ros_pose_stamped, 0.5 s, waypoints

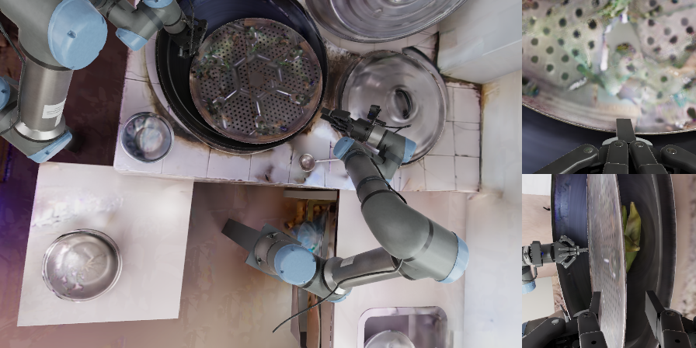R 506 -360 427, 3 88 -47, 1 -48 -88, 41. L 484 129 288, 8 -47 -88, -98 -18 0, 0. Camera 3 2 1551, 17 -23 -96, 47 -83 28
right_pose: {position: {x: 0.5060, y: -0.3596, z: 0.4274}, orientation: {x: -0.859, y: 0.004, z: -0.015, w: 0.512}}
right_gripper: {position: 0.0405}
left_pose: {position: {x: 0.4844, y: 0.1289, z: 0.2880}, orientation: {x: 0.743, y: -0.623, z: 0.187, w: 0.157}}
left_gripper: {position: 0.0000}

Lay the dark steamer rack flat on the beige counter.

right_pose: {position: {x: 0.5056, y: -0.2997, z: 0.3938}, orientation: {x: -0.857, y: 0.000, z: -0.014, w: 0.516}}
right_gripper: {position: 0.0409}
left_pose: {position: {x: 0.4842, y: 0.1289, z: 0.2878}, orientation: {x: 0.743, y: -0.623, z: 0.187, w: 0.157}}
left_gripper: {position: 0.0001}
